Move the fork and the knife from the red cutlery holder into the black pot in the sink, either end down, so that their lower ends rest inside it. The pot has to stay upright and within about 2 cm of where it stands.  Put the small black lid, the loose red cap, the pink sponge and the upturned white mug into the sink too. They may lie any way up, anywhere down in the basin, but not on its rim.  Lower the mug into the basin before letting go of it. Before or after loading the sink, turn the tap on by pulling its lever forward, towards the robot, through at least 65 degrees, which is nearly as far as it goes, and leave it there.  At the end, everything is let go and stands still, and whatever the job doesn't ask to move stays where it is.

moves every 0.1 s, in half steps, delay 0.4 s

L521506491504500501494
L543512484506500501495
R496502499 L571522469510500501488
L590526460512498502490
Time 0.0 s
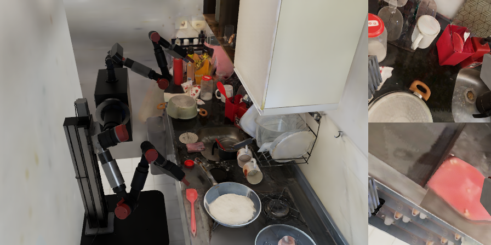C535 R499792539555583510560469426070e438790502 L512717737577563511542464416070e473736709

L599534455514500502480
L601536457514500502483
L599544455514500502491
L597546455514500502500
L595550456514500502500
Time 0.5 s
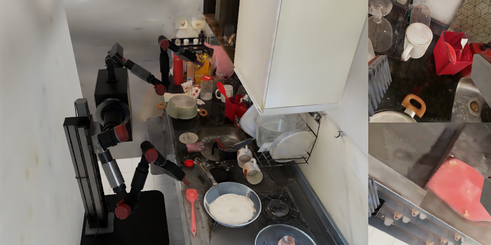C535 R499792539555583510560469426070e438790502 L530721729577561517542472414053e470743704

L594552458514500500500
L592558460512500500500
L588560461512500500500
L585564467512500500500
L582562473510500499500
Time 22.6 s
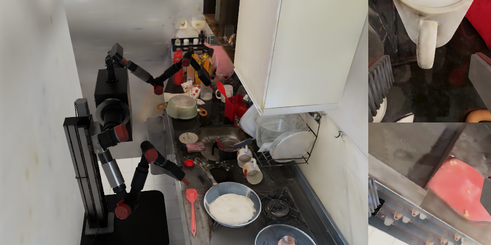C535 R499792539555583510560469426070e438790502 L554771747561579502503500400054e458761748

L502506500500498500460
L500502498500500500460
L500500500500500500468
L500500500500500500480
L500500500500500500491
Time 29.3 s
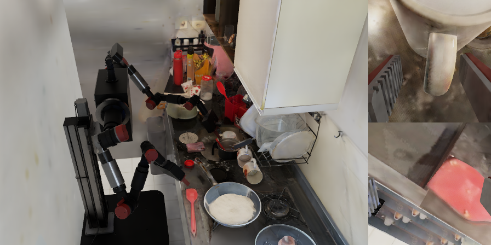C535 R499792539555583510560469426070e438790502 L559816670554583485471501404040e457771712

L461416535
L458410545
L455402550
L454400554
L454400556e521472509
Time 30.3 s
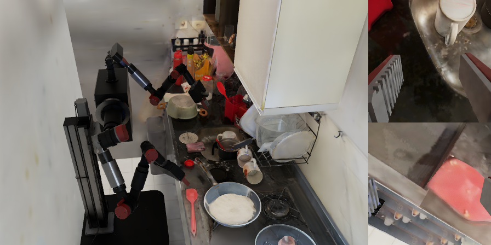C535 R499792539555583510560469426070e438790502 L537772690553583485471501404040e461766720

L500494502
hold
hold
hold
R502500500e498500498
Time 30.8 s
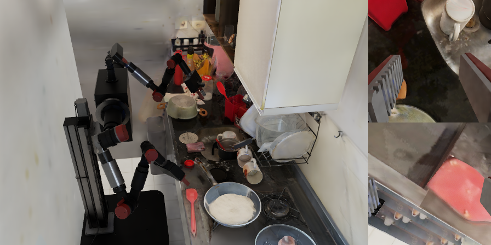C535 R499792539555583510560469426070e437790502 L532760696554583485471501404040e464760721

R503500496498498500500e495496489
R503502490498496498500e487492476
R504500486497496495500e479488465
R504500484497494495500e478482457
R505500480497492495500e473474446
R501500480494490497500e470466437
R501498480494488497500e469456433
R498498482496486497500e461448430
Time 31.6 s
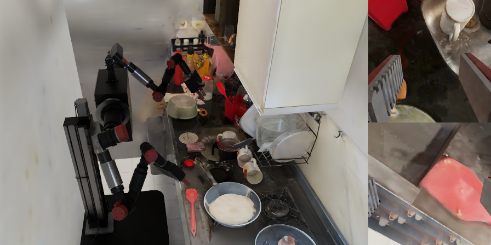C535 R500792538557582510562466429070e435787496 L533760696554583485471501404040e464760721

R494498485496484497500e458436426
R491494491498484500500e462424426
R487492492500484502500e464412426
R482490496502482502500e461400430
R479488503503482505500e466388437
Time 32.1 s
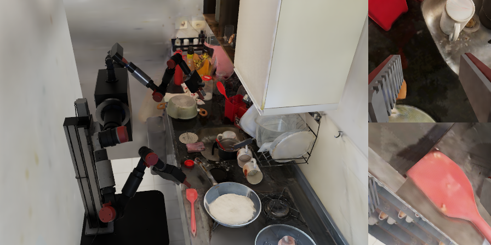C535 R500792533558580514568461438070e426776479 L533760696554583485471501404040e464760721

R478486511507484507500e479380445
R476482515509486507500e486370454
R477480521509488509500e499366466
R478478527511488512500e513358476
R484472530511490510500e520354489
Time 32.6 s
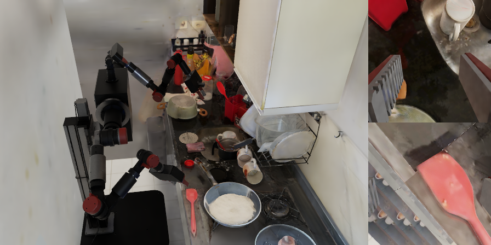C535 R496789533554581525578464449070e417750461 L533760696554583485471501404040e464760721

R487470537511494510500e530356504
R488474541512496514500e544360518
R498472548514496514500e555368530
R505474553515500512500e563376543
R509478556513504510500e569386556
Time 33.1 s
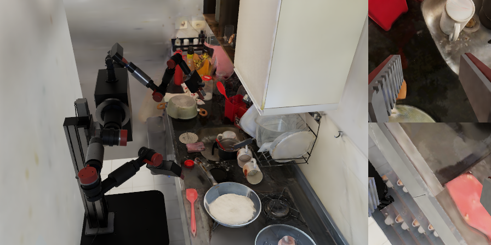C535 R490783541543582539586476455071e419714455 L533760696554583485471501404040e464760721

R515482556511504510500e574398565
R520486559511504508500e577414573
R524490560511506508500e576426579
R526496560509508505500e576438583
R528500558510508503500e573452585
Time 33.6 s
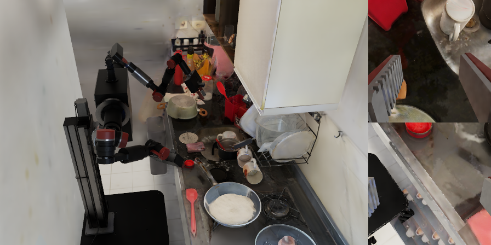C535 R491775555534580550588492453071e434682465 L533760696554583485471501404040e464760721

R526504558508504501500e569462588
R527506554508508503500e563470587
R525510552506508503500e557480584
R522512549502502498500e552488578
R520514543504508501500e545496571
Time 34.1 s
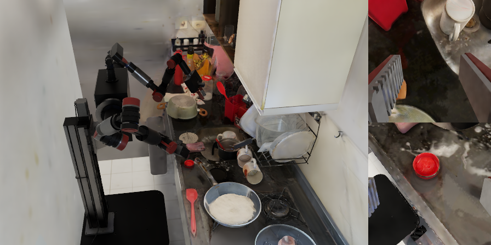C535 R498773572534575556585501448071e453664486 L533760696554583485471501404040e464760721

R515512536504506499500e536498561
R512510530e528500550
R509508525502502498500e521502541
R508506517e514502528
R505504509e510502517
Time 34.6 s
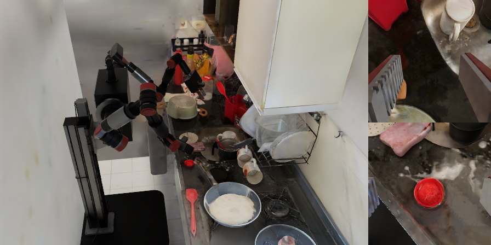C535 R504776584537573557581505442071e467660505 L533760696554583485471501404040e464760721

Re503500506
hold
hold
hold
hold
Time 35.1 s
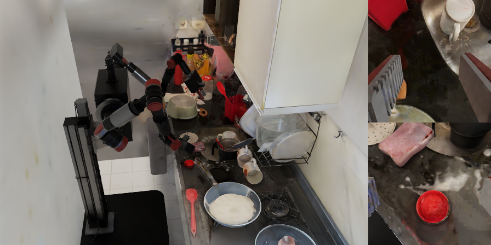C535 R506777589538572558580505441071e471660514 L533760696554583485471501404040e464760721

R498510500493508507500
R498520498484512514500
R496530497471518522500
R494538497464524529500e470466633
R494536499464522527500
R494536497467518524500
R494530499475514519500
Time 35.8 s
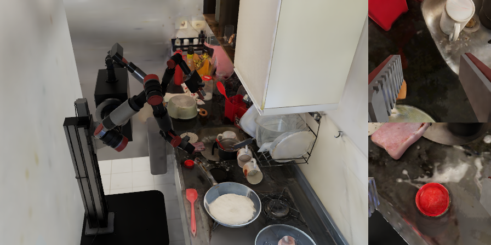C535 R506780588537577552577506436071e471658521 L533760696554583485471501404040e464760721

R494526499482510514500
R498514500493504507500
R498504500e507504495
hold
hold
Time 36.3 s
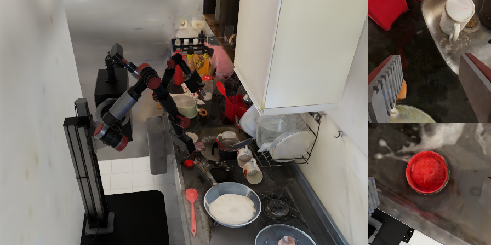C535 R505788588524595520562501422071e467654548 L533760696554583485471501404040e464760721

hold
hold
R505526505
R509552509
R507564509
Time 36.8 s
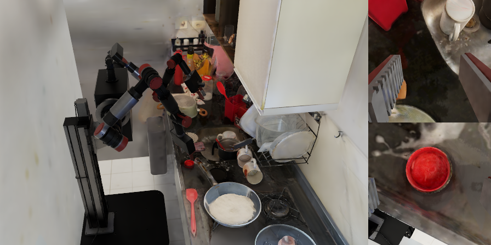C535 R505790588521596517560501420071e469657550 L533760696554583485471501404040e464760721

R507564509
R507550509
R505538505
R502520502498500500470
R498504500498500500470
R500500500500500500479e505502491
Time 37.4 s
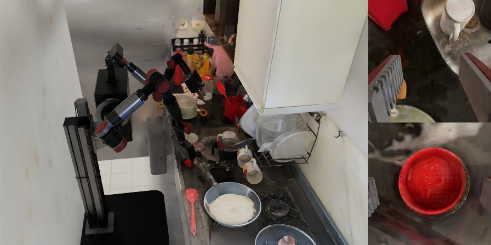C535 R506803590520596517560501420070e475665557 L533760696554583485471501404040e464760721

R502500500500500500488e506502489
R502500500500498500488
R500500500500500500488
hold
hold
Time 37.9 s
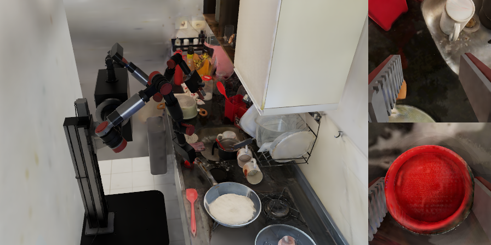C535 R507807590521597516560500420053e477668559 L533760696554583485471501404040e464760721

hold
hold
hold
hold
hold
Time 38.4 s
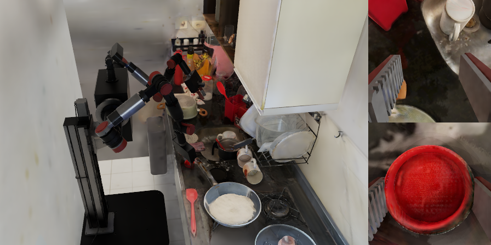C535 R507807590521597516560500420053e478668559 L533760696554583485471501404040e464760721

R500472500
R500446500
R508442515504502501490
R512446532506504501490
R523466566510506501490
R535484596514508500490e526528502
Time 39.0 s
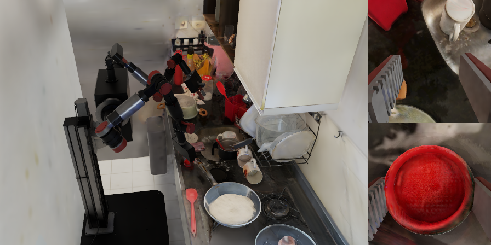C535 R507803590521597516560500420053e477666557 L533760696554583485471501404040e464760721

R538496608518510502490e535544509
R541498615518508502490
R539500616518512504490
R540500618518512504490
R541504615518510502490e532566529
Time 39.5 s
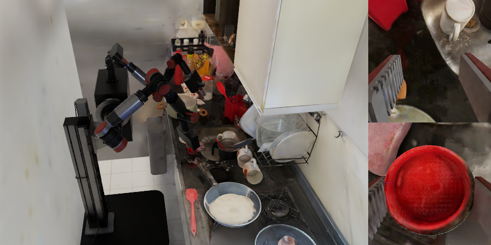C535 R513794607521595523556508417053e477666553 L533760696554583485471501404040e464760721

R538506618518510502490e532576531
R539506612518510504490
R543506615520510505490
R534510604516508504490
R528512591514508504490
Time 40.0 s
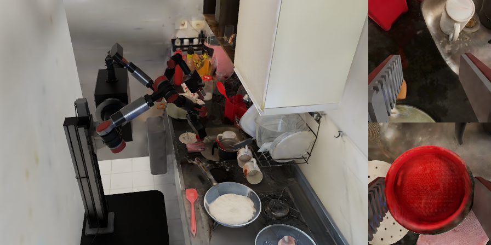C535 R524793635522591536547522415053e484678561 L533760696554583485471501404040e464760721

R521510565510506501490
R514506544508504501490
R505504523
R499502506
hold
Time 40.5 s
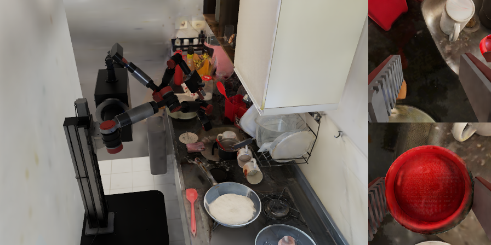C535 R536795665524585548539537416053e488700573 L533760696554583485471501404040e464760721

hold
R500524502
R500550500
R498576500
R500588500
R498584502
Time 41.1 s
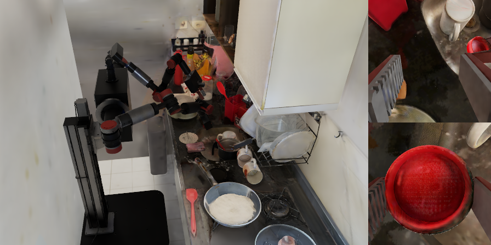C535 R537796669524583550538539416053e487705576 L533760696554583485471501404040e464760721

R496578501
R496560499
R498544500
R500534500
R500532500
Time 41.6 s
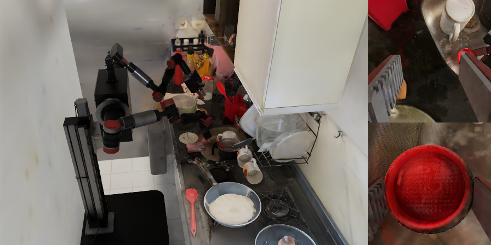C535 R536816670523583551537541417053e487721578 L533760696554583485471501404040e464760721

R498520500500500500514
R498506500500500500512
R500500500500500500506
hold
hold
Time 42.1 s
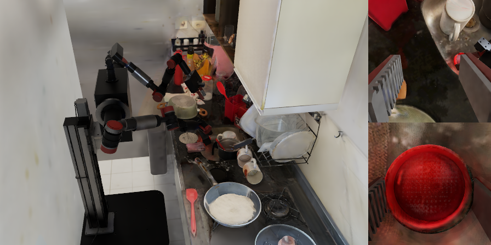C535 R536826670523583551537541417056e485732579 L533760696554583485471501404040e464760721

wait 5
R502474500
R504448501
R506414501
R506390501
R499388490496502501500
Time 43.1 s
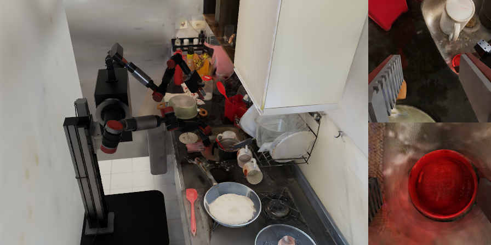C535 R536826670522583551537541417065e485730579 L533760696554583485471501404040e464760721

R487398478494504503500
R465430449487510508505
R452452423478514511505
R440478407474516515500e485420478
R436492403472518514500e487438480
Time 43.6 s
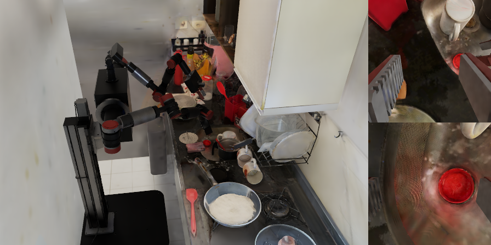C535 R537802668523585548536538415065e487709576 L533760696554583485471501404040e464760721

R431496398470512516500
R433492400467508518500
R439488411469504518500
R446484422474500517500
R459488444483500510500
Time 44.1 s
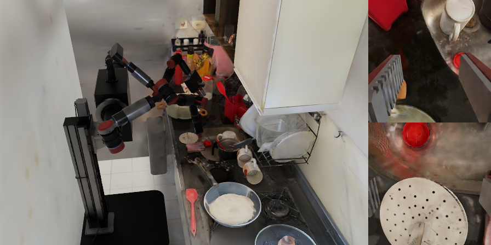C535 R521794646516595526519523404069e484688571 L533760696554583485471501404040e464760721

R469492459489500507500
R485496480494500503500e506498489
R497498495e507504493
hold
hold
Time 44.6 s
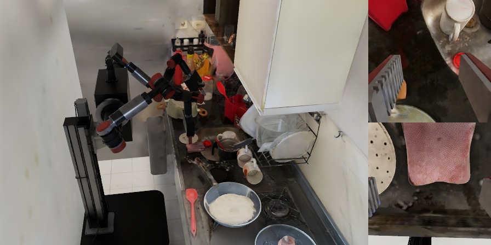C535 R507792625504600502516502401069e480679569 L533760696554583485471501404040e464760721

hold
R500526500500498500500
R500552500500496500500
R496560499500494500500
R498558500
R498548500
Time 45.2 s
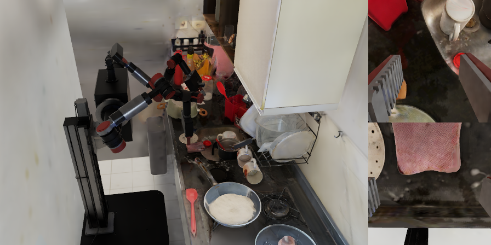C535 R505792624502600501516500401069e481680569 L533760696554583485471501404040e464760721

R500536500
R500518500500498500495
R500504500500498500495
R500500500500500500495
R500500500500500500495
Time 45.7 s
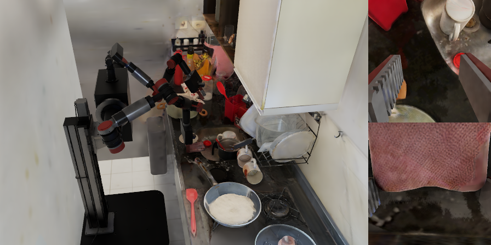C535 R504806624502600501518500402069e484688571 L533760696554583485471501404040e464760721

R500500500500500500495
R500500500500500500495
R500500500500500500495
R500500500500500500495
R500500500500500500495
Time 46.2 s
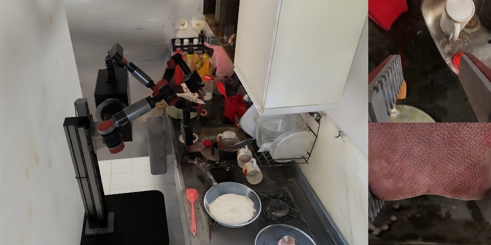C535 R504807624502600501519500402063e485689571 L533760696554583485471501404040e464760721

R500500500500500500495
R500500500500500500508
hold
hold
hold
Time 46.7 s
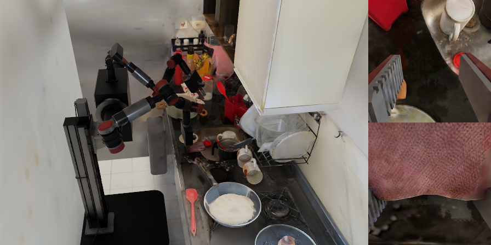C535 R504807624502600501519500402060e484689571 L533760696554583485471501404040e464760721

hold
R500474500
R500446500
R516432514505502497500
R529426526509504493500
R554438552514506488500
R577452573519508482500
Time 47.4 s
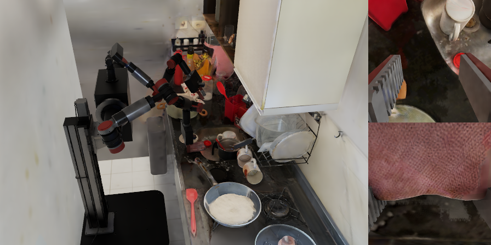C535 R505806623502600500519499402060e484688571 L533760696554583485471501404040e464760721

R582480582522506485500
R583498584524506487500
R570522576523506493500
R554540562518502498500
R537540543512502500500
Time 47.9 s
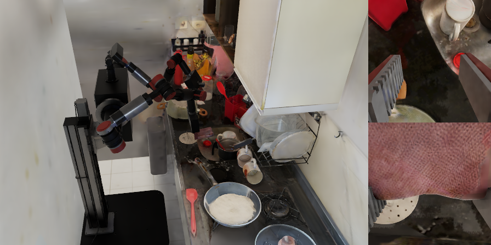C535 R519789635513598512515510402060e482683571 L533760696554583485471501404040e464760721

R522532529508502501500
R510516515
R501504504
hold
hold
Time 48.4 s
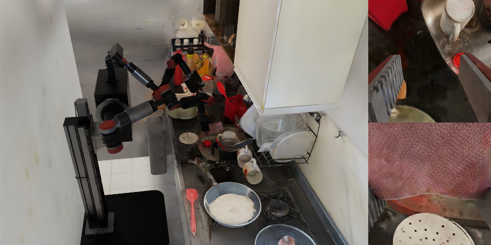C535 R534795653518594528512526404060e486699575 L533760696554583485471501404040e464760721

hold
R500526500
R500552500
R498578500
R500590500
R500588500
R498578500
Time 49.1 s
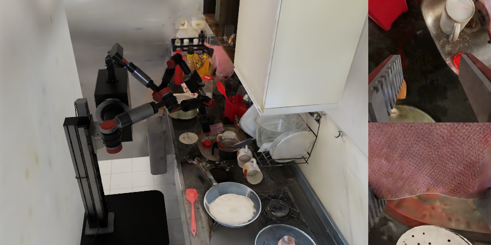C535 R536799654518594529511528405060e486705576 L533760696554583485471501404040e464760721

R498562500
R496544499
R498536500
R500534500
R498520500500500500514
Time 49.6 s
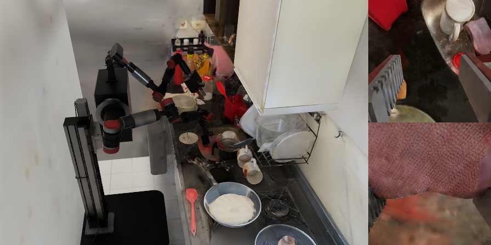C535 R535821654518594529512527404060e486720579 L533760696554583485471501404040e464760721

R498506500500500500510
R500500500500500500505
hold
hold
hold
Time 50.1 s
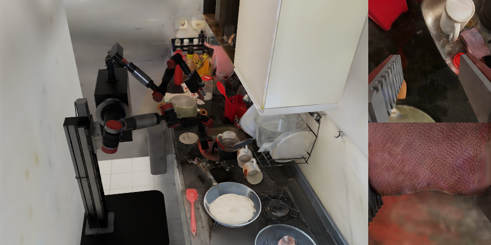C535 R534829654517594529512527404068e485728580 L533760696554583485471501404040e464760721

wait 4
R502472500
R502444500
R504408499
R506384499
R500392482496498497500
R503400466490498497500
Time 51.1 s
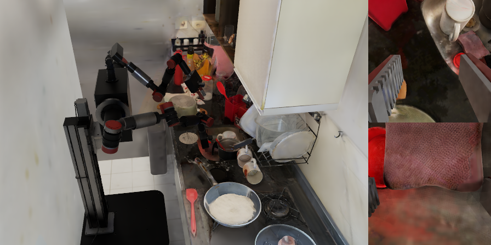C535 R535825653518594528513526404070e485723579 L533760696554583485471501404040e464760721

R502428426476500497495
R498454395469500494495
R498476379463498493495
R501490373459496492495
R501494371457496492495
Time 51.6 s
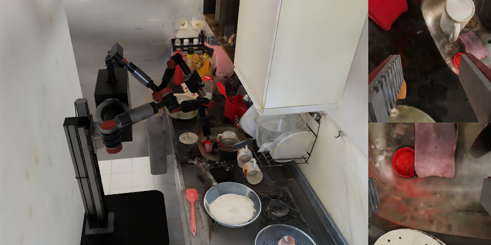C535 R536799647520595523514520403069e486701575 L533760696554583485471501404040e464760721

R501490371457496492495
R505484372455496492495
R509482374454494494495
R509482386462494495495
R510486398469496494495
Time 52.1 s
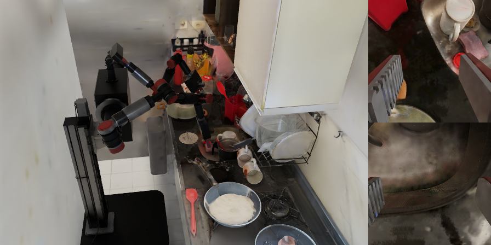C535 R535794615525596488516484403062e483687573 L533760696554583485471501404040e464760721

R508490424482498496495
R505496448494500499495
R502498474498500500495
R501500492500500500495
R502500500500500500495
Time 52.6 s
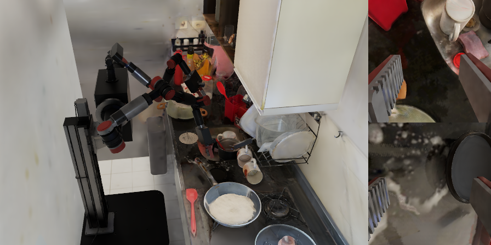C535 R536791585531585458518451415055e480683574 L533760696554583485471501404040e464760721

R500500500500500500495
R500500500500500500495
R500500500500500500495
R500500500500500500495
R500500500500500500495
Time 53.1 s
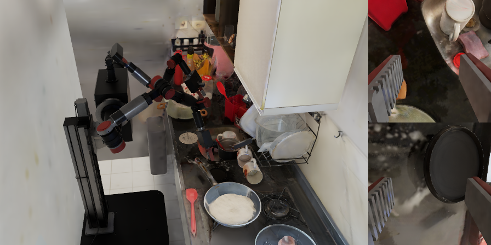C535 R537790580531584456518450415048e480681572 L533760696554583485471501404040e464760721

R500500500500500500495
R500500500500500500495
R500500500500500500495
R500500500500500500495
R500500500500500500495
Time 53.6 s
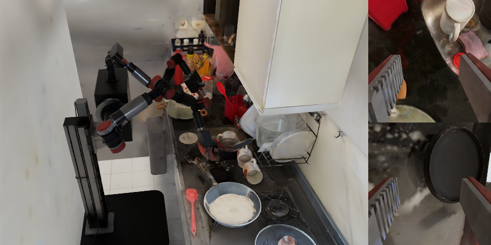C535 R537790580531584456518450415041e480681572 L533760696554583485471501404040e464760721

R500500500500500500495
R500500500500500500495
R500500500500500500495
R500500500500500500495
hold
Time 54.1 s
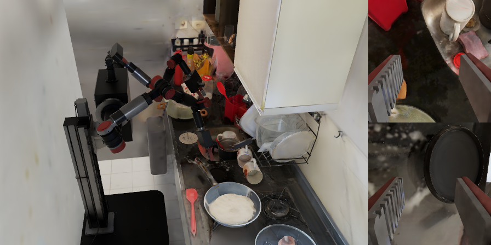C535 R537790580531584456518450415034e480681572 L533760696554583485471501404040e464760721

hold
hold
R505518491
R513536480
R515544476
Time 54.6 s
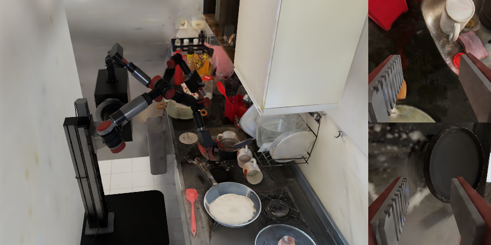C535 R537790580531584456518450415028e481681572 L533760696554583485471501404040e464760721

R518546474
R515540478
R513538478
R508520489500500500472
R503506496500500500472
R502498500500500500481
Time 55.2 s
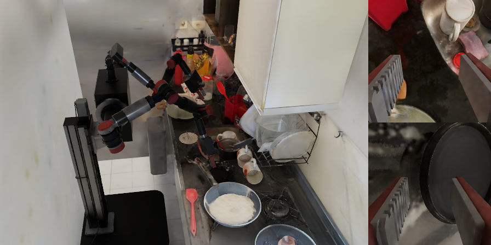C535 R540799575531584456518449416028e484686570 L533760696554583485471501404040e464760721

R498502502500500500486
R498502500500500500486
R500502500500502500487
hold
hold
